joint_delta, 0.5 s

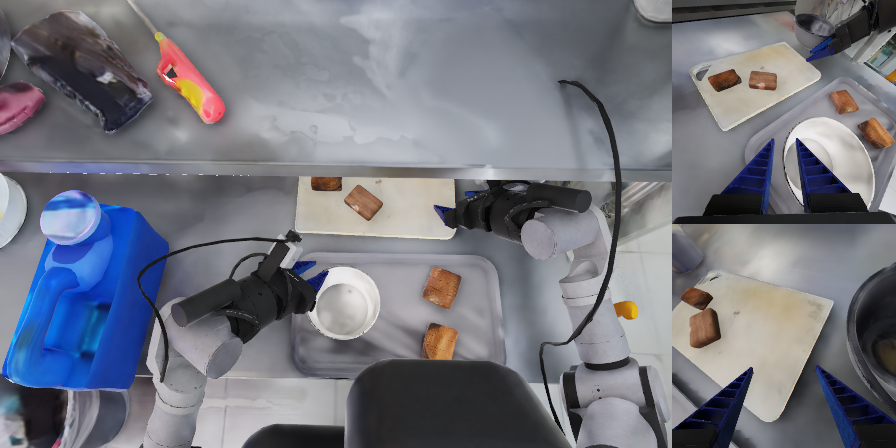R joints -33 -36 7 -93 -55 69 -96, 521 -182 50, 55 45 -71, 47 -86 -18, 83. L joints -1 22 1 -140 49 78 97, 350 94 108, 55 -60 -58, -63 -76 19, 30. Camera 119 57 957, 35 1 -94, 2 -100 0

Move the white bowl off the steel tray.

R500500500500500500500499 L556480460550476420576491
